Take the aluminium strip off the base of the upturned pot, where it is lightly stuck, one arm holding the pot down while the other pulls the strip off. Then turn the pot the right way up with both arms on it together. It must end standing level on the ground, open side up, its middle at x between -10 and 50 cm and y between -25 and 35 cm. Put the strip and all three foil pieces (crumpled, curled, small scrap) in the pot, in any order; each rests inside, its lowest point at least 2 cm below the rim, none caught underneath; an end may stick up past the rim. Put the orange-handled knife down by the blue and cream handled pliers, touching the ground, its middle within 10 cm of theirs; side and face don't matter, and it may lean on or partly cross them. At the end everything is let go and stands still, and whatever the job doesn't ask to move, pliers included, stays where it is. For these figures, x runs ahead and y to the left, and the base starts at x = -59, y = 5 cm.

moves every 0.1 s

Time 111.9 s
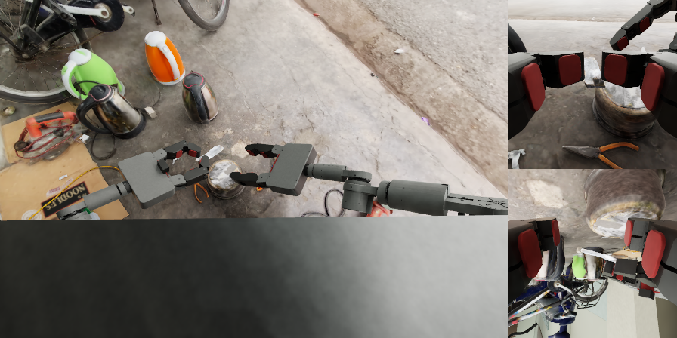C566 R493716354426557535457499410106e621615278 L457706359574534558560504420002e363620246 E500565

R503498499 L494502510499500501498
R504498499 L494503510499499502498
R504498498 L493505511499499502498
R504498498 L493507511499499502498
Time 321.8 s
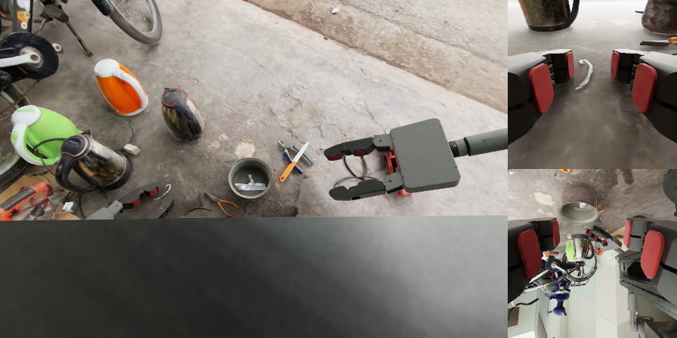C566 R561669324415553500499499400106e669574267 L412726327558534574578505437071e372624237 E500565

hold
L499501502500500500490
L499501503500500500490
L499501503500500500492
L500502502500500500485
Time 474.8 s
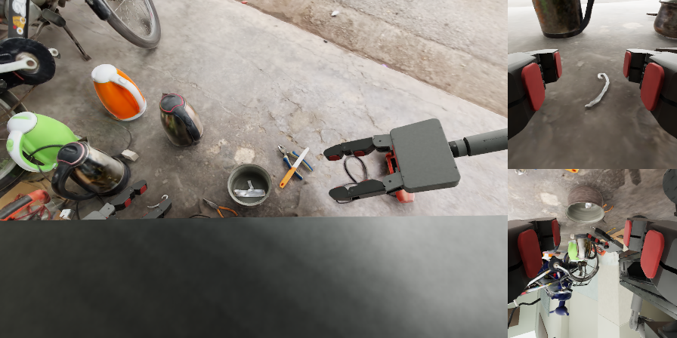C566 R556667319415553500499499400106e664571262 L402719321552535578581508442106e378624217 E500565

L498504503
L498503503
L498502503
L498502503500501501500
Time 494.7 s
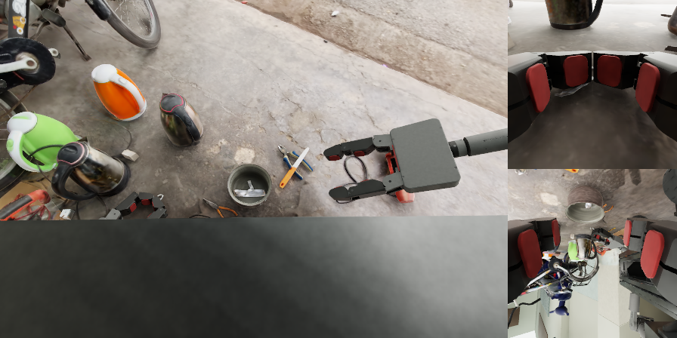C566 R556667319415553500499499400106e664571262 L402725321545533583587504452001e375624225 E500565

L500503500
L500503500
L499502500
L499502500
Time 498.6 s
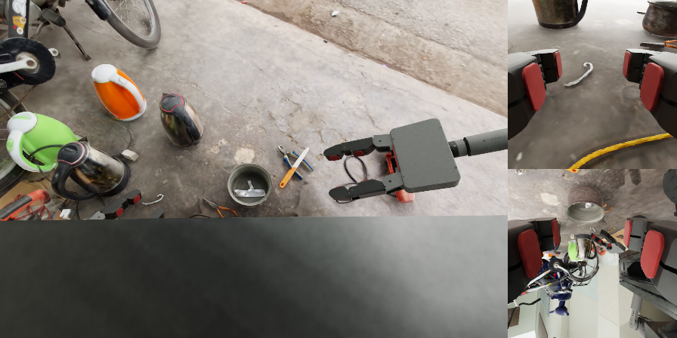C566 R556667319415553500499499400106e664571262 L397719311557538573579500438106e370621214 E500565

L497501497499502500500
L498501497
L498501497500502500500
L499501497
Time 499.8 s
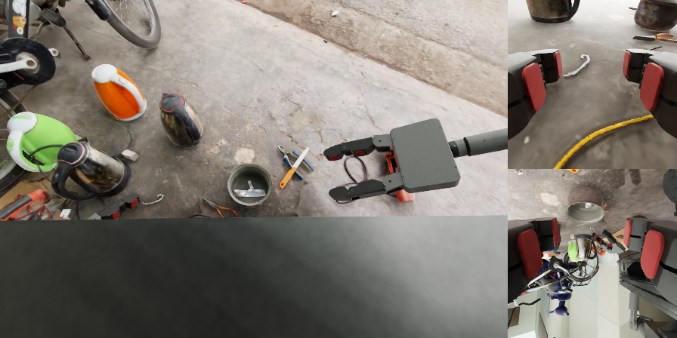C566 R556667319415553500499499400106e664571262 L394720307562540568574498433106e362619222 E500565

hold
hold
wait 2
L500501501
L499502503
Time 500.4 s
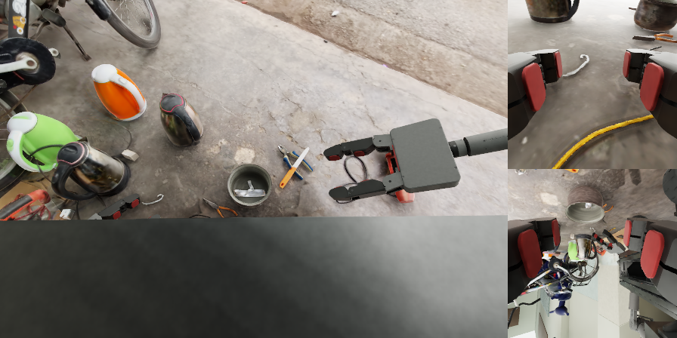C566 R556667319415553500499499400106e664571262 L395720307562539568574498433106e361619223 E500565

L500502504
L500501504e500501501
L500502503e500501501
L499502504
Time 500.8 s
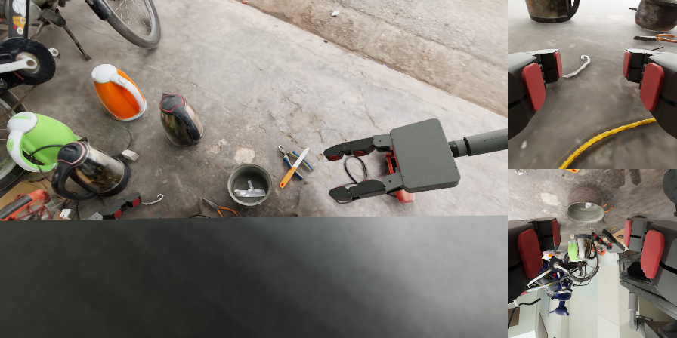C566 R556667319415553500499499400106e664571262 L395721308562539568574498433106e360619226 E500565

L499502504e501501502
L499501504e501501502
L499501503e503502499
L500502502e503501500
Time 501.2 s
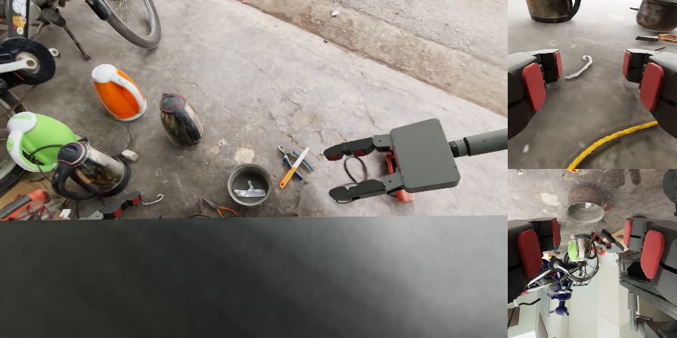C566 R556667319415553500499499400106e664571262 L395721309562539568574498433106e358618229 E500565

L500502501e502501502
L500502501e502501503
L499502500e502501503
L499502500e501501503
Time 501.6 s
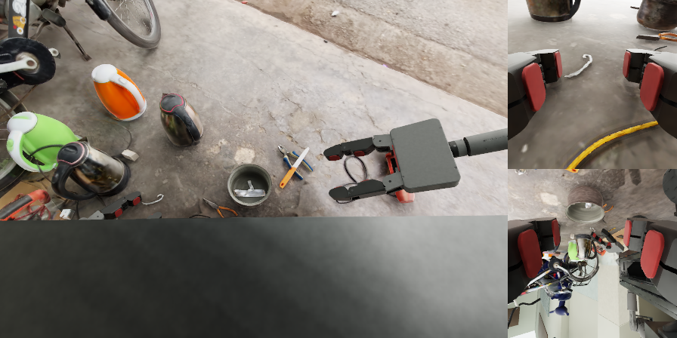C566 R556667319415553500499499400106e664571262 L395722309562539568574498433106e357618231 E500565

L499502501e501501503
L500502501
L500503500
L500502500
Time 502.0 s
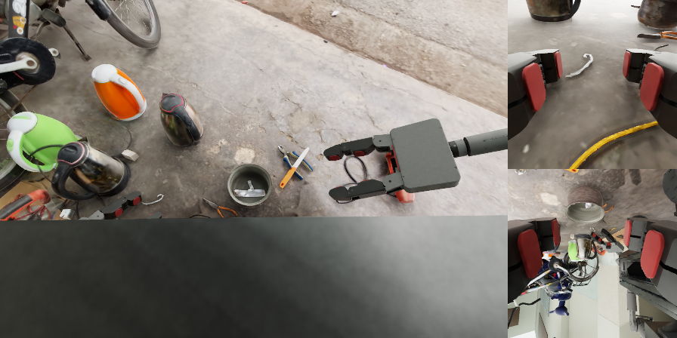C566 R556667319415553500499499400106e664571262 L395722310562540568574499433106e357618232 E500565

L499502500
L500500500500500500500
hold
hold
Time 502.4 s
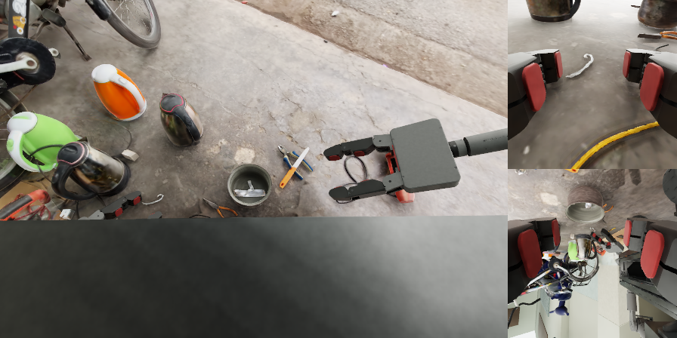C566 R556667319415553500499499400106e664571262 L395722310562540568574499433106e357617232 E500565

hold
hold
L500499500
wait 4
L498501496
L497501493
L497501494499501499500
L500500495
L503500495
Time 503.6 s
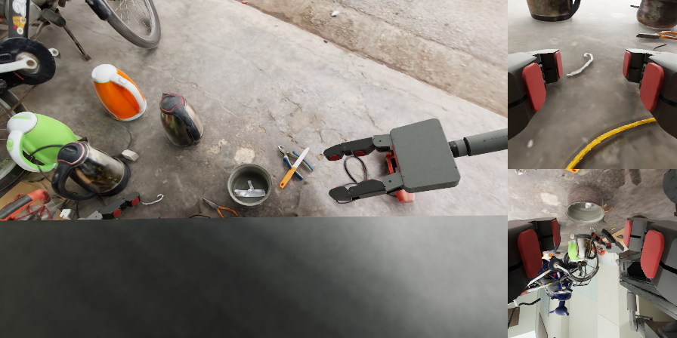C566 R556667319415553500499499400106e664571262 L394722309562540567574499433106e356617232 E500565

L503500495
L503501495
L503501495
L503500495
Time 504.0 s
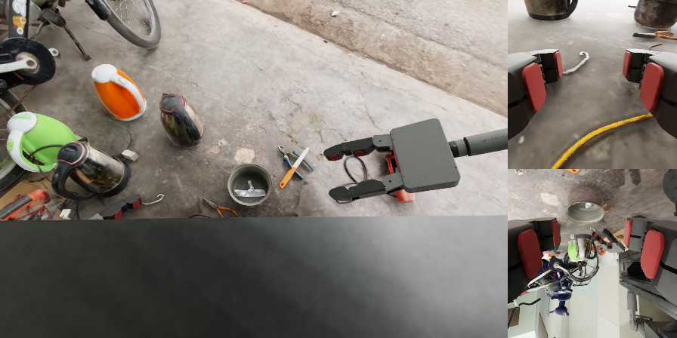C566 R556667319415553500499499400106e664571262 L395722306563540567574498432106e356617230 E500565

L502500496
L502500497
L502500497e504502486
L503500497e506503481
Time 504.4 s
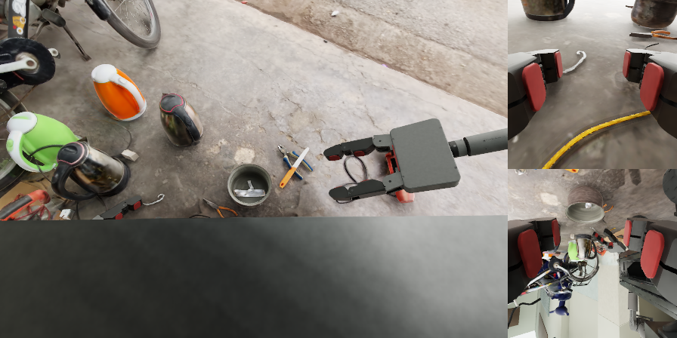C566 R556667319415553500499499400106e664571262 L396722305563539567573498432106e357618227 E500565

L503501495
L502501496
L501501497
L501501497
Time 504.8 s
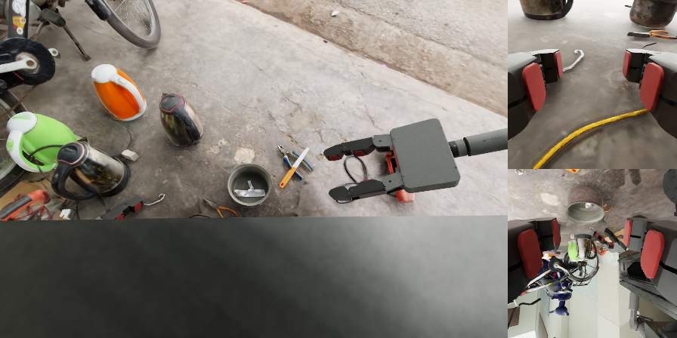C566 R556667319415553500499499400106e664571262 L397722303563540567573498432106e359618223 E500565

L502500497
L502500497
L502501496
L502501497
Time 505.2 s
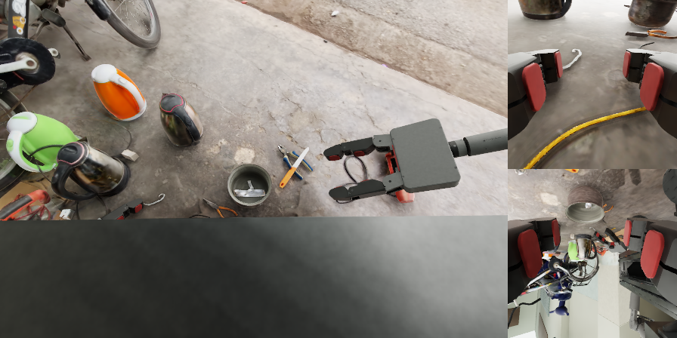C566 R556667319415553500499499400106e664571262 L398722302563540567573498432106e360618221 E500565

L502500498
hold
hold
hold
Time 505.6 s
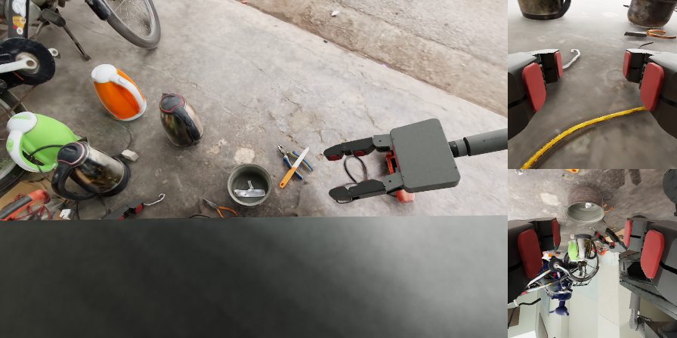C566 R556667319415553500499499400106e664571262 L398722302563540567573498432106e360618220 E500565

hold
L498500502
L496500503
L497500504
L496500504
L497500503
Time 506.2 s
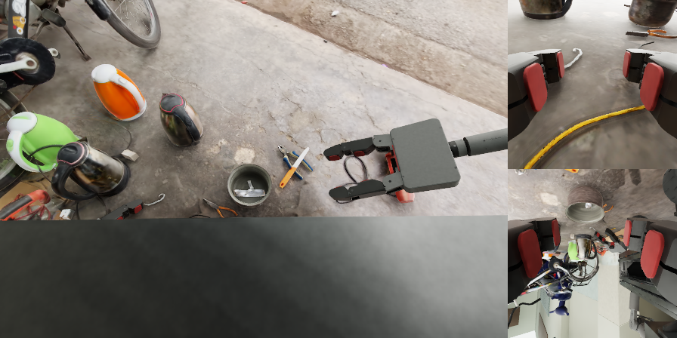C566 R556667319415553500499499400106e664571262 L397722302563540567573498432106e359618223 E500565

L498500503
L499501504
L499500504
L499500504
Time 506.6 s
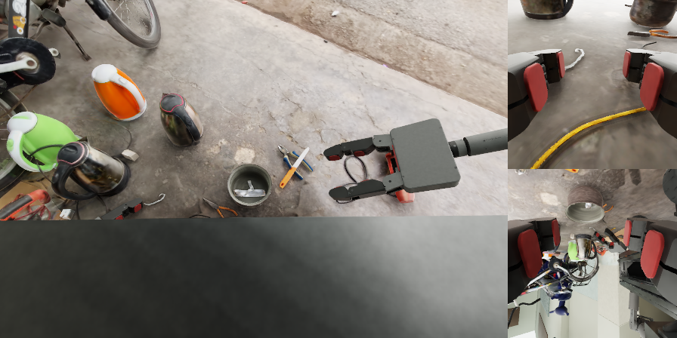C566 R556667319415553500499499400106e664571262 L396722303563540567573498432106e358618224 E500565

L500501504
L500501503
L501500502
L501500502
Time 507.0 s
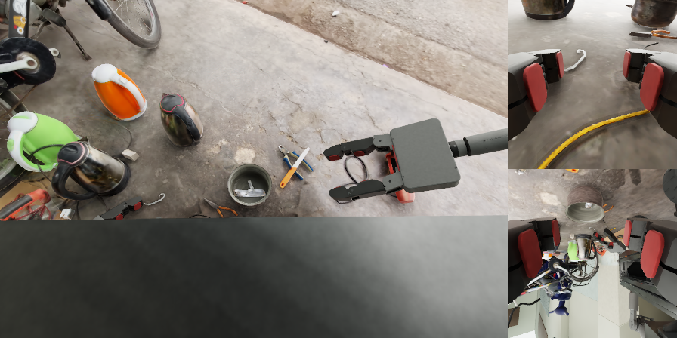C566 R556667319415553500499499400106e664571262 L396722305563540567573498432106e358618225 E500565

L502501502
L503501502
L503501502
L502500502
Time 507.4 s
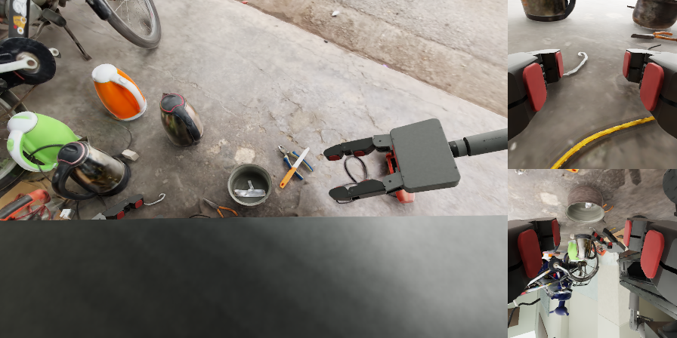C566 R556667319415553500499499400106e664571262 L397722307563540567573498432106e359619224 E500565

hold
hold
hold
hold
L502501498
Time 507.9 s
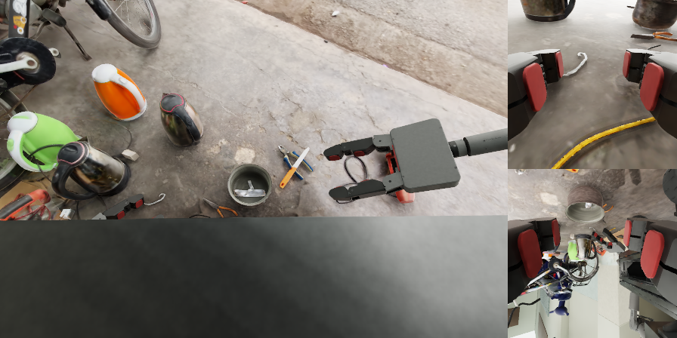C566 R556667319415553500499499400106e664571262 L397722307563540567573498432106e360619223 E500565

L504501496
L503501497
L503501497
L503500496
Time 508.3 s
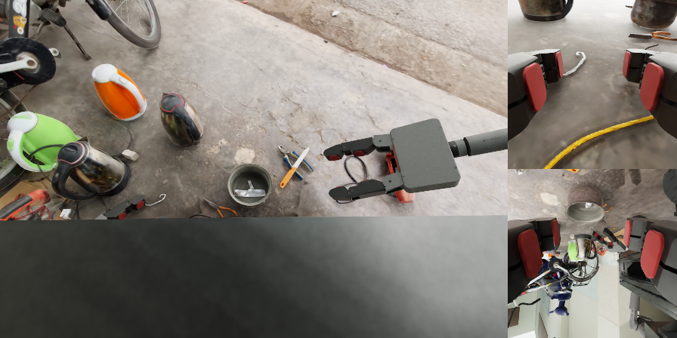C566 R556667319415553500499499400106e664571262 L399722306563540567573498432106e361619221 E500565

L503500496
L503501496
L502501498
L501500498
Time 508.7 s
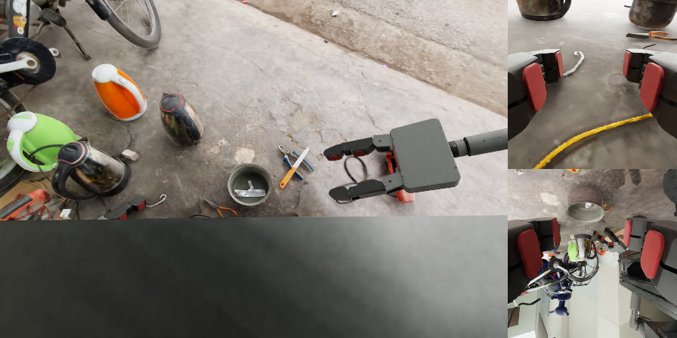C566 R556667319415553500499499400106e664571262 L400722304563540567573498432106e362619219 E500565

L502500498
L502500497
L503500497
L502501497
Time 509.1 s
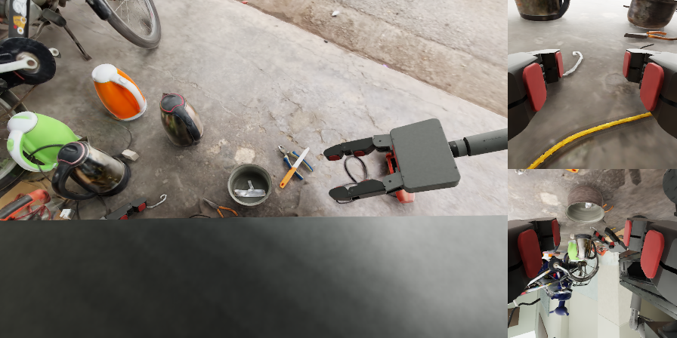C566 R556667319415553500499499400106e664571262 L401722303563540567573498432106e363619217 E500565

L502501498
L502500498
L502500497
L502500497
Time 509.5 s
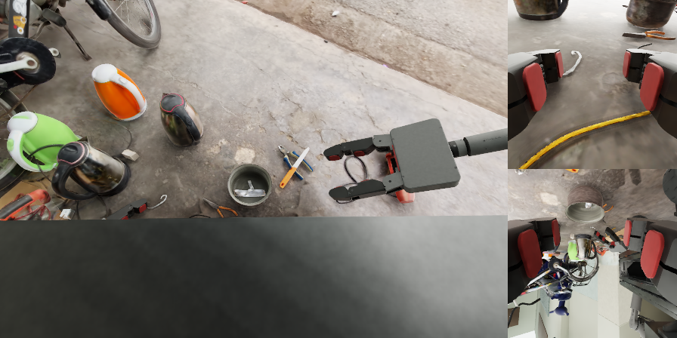C566 R556667319415553500499499400106e664571262 L401722302563540567573498432106e364619216 E500565

L502500498
L502501498
L501501498
L500500499
hold
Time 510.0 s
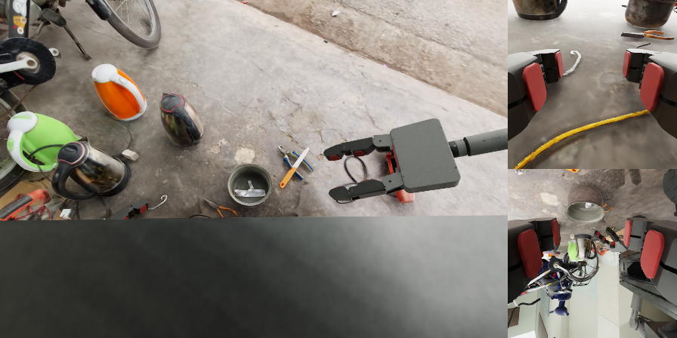C566 R556667319415553500499499400106e664571262 L402722302563540567573498432106e364619215 E500565

hold
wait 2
L502500498
L503500497
L503501496
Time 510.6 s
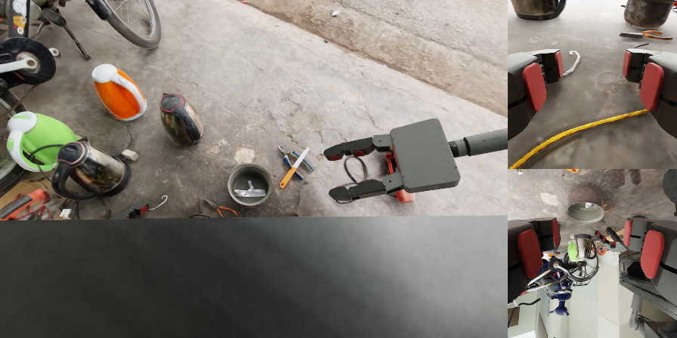C566 R556667319415553500499499400106e664571262 L403722301563540567573498432106e365619214 E500565

L502501496
L502500497
L502500497
L502500497
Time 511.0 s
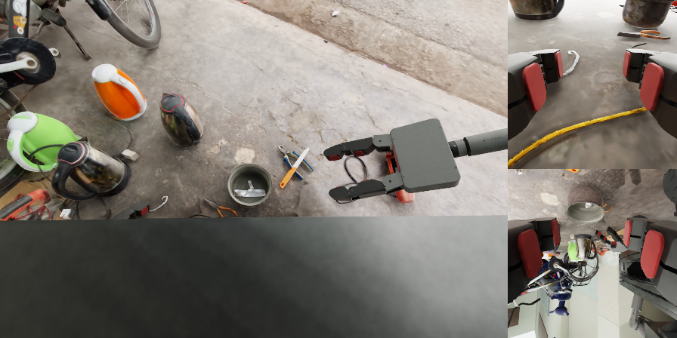C566 R556667319415553500499499400106e664571262 L404722299563540567573498432106e366619212 E500565

L502501497
L502501498
L501500498
L502500497
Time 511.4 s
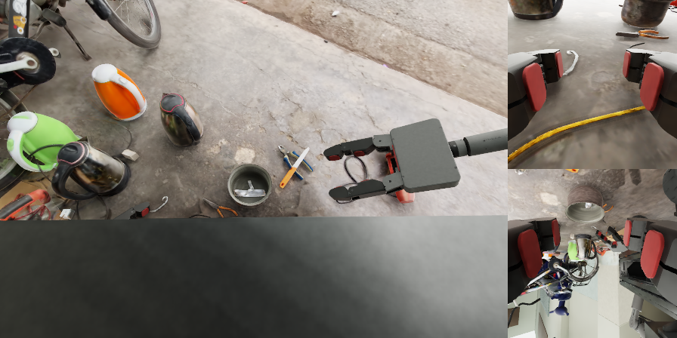C566 R556667319415553500499499400106e664571262 L405722298563540567573498432106e366619211 E500565

L502500496
L502501496
L502501497
L501500498
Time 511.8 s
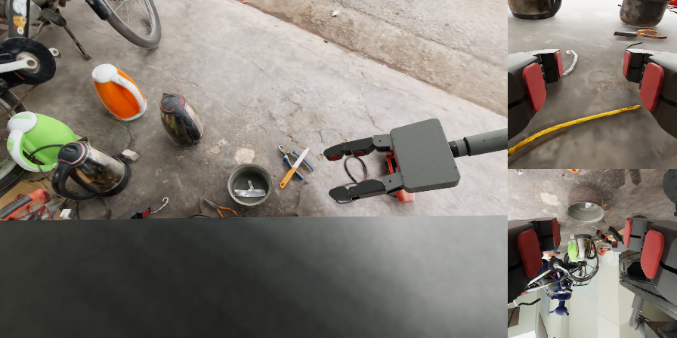C566 R556667319415553500499499400106e664571262 L405722297563540567573498432106e367619210 E500565

hold
hold
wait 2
L497499503
L494498507
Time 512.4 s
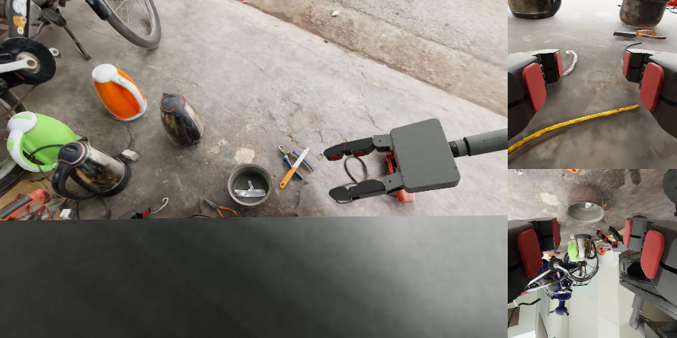C566 R556667319415553500499499400106e664571262 L405722297563540567573498432106e367619210 E500565

L495497509501500501500
L497496509
L498496508502501501500
L499497507e498501506
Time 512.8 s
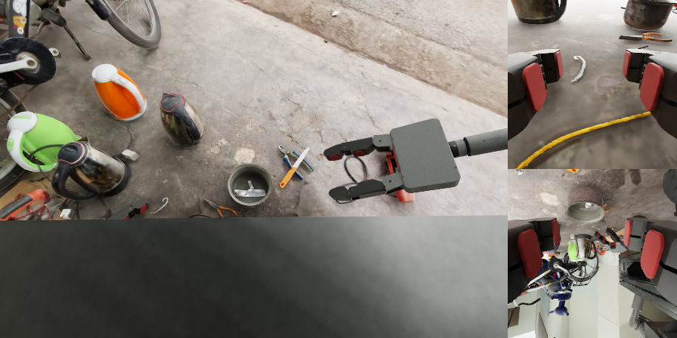C566 R556667319415553500499499400106e664571262 L403720301563539567573500432106e366619211 E500565

L500498507501500500492
L501499507501500500492
L501500506501501501510
L501500506
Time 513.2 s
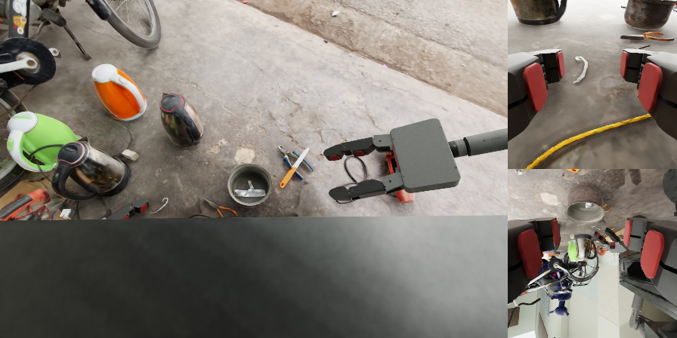C566 R556667319415553500499499400106e664571262 L403720303563539567573501431092e366619212 E500565

L501500505
L501499505501500500512
L501500503
L501500503501500500487
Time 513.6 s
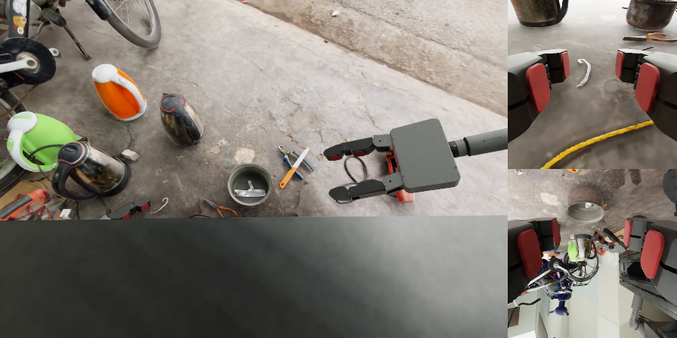C566 R556667319415553500499499400106e664571262 L403720305563539568573502432083e366619213 E500565

L501501503
L501501504501501500505
L502500504
L502500504501500501513e502501501
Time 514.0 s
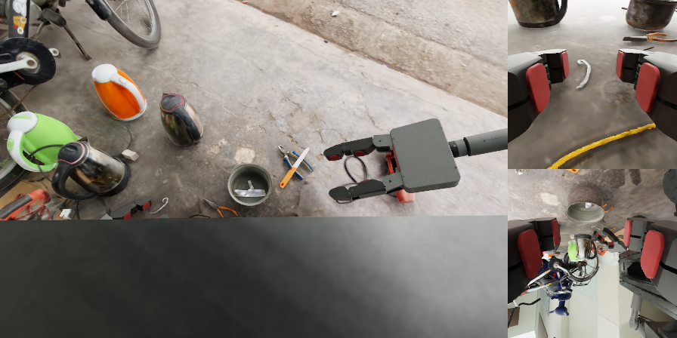C566 R556667319415553500499499400106e664571262 L404720306563538567572503431081e366620215 E500565

L502501503
L502501503501500500509
L501501503501500500505
L501501504
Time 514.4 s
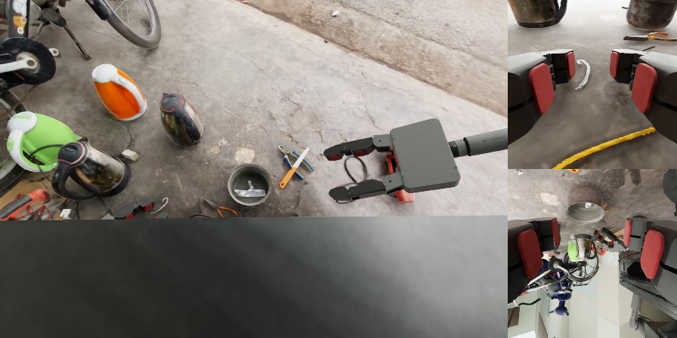C566 R556667319415553500499499400106e664571262 L405721307563538568573503431077e366620216 E500565

L502501504500501500515
L501500503
hold
L500500500501500500516
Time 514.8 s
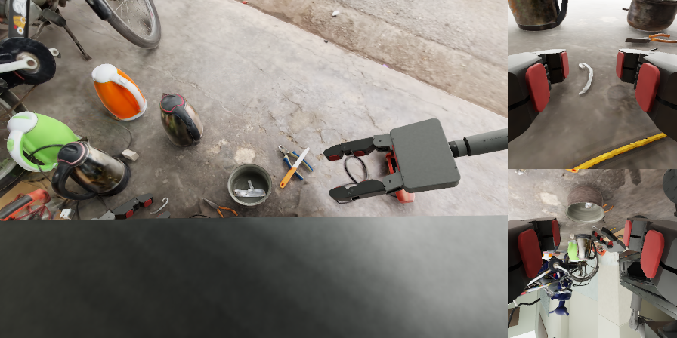C566 R556667319415553500499499400106e664571262 L405721308563538568572503431083e366620217 E500565

hold
L500500500500500501508e503501496
L500500500500500500508e503500495
hold
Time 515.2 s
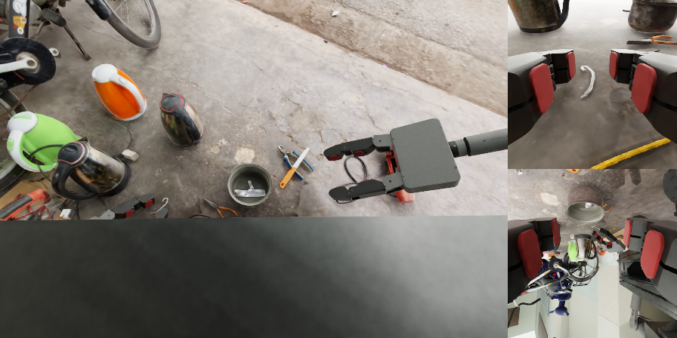C566 R556667319415553500499499400106e664571262 L405720309563537568572504431076e366621218 E500565

L500501500500500500515e501500498
Le503500495
hold
L500500500500500500516
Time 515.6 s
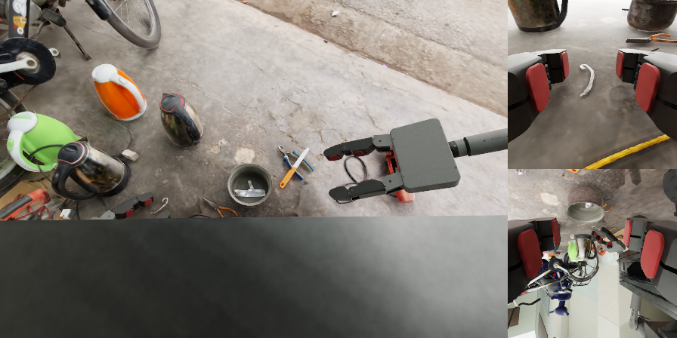C566 R556667319415553500499499400106e664571262 L405720309563537568572505430081e366621218 E500565

hold
L500500500500500500509
L500500500500500500505
hold
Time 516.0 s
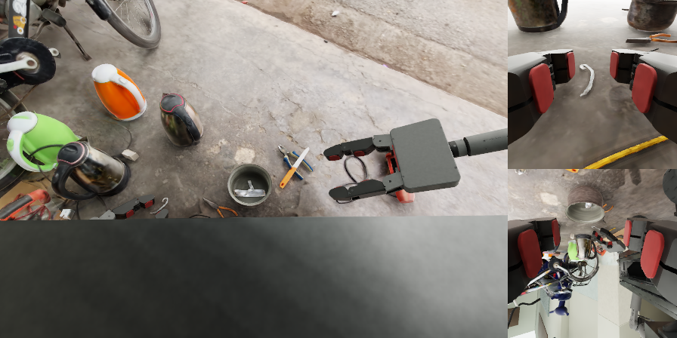C566 R556667319415553500499499400106e664571262 L405720309563537568572505430077e366621218 E500565

L500500500500500500514
hold
hold
L500501500500500500516
